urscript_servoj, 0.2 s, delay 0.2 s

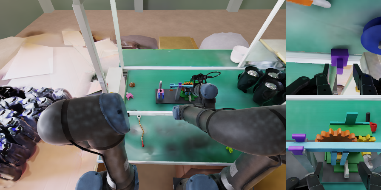R joints -82 -100 -129 3 83 4, 602 -321 171, 70 -3 -72, -1 -100 3, 59. L joints -77 -102 -151 19 85 -175, 460 182 53, 58 5 -81, -9 100 0, 40. Camera -85 -1 914, 65 2 -76, 3 -100 -1
servoj([-1.4396, -1.7462, -2.2497, 0.0485, 1.4541, 0.0713]) # right
rq_move(84) # right
servoj([-1.3491, -1.7873, -2.6436, 0.3323, 1.4896, -3.0457]) # left
rq_move(138) # left

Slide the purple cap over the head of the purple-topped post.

rq_move(83) # right
servoj([-1.3391, -2.0061, -2.6568, 0.6372, 1.4666, -3.0390]) # left
